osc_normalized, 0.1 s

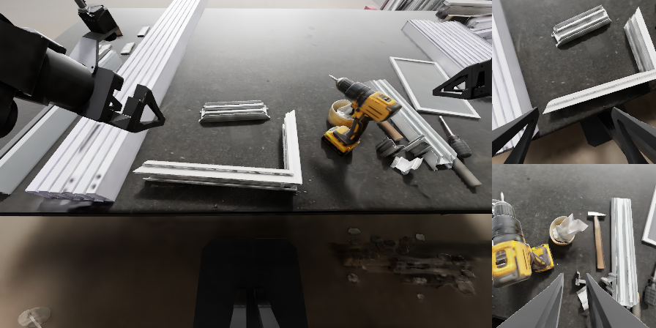R 556 -459 244, 59 12 -80, 22 -98 2, 30. L 446 225 276, 44 -18 -88, -38 -93 0, 99. Base. Camera 218 23 481, 50 0 -87, -1 -100 0

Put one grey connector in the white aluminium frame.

[0.004, -0.041, -0.169, -0.021, 0.040, -0.061, 0.41, 0.000, 0.000, 0.000, 0.000, 0.000, 0.000, -0.98, 0.000, 0.000, 0.000]
